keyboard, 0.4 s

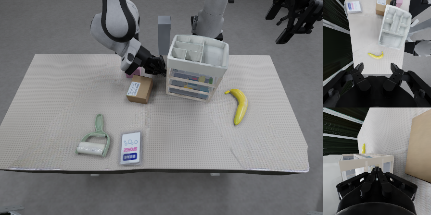R 18 558 452, 79 58 -20, -56 82 14, 1. L 284 264 357, 0 100 0, 2 0 100, 85. Camera 659, 0 89 45, 100 0 0

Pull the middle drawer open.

R> d9 w29 x1
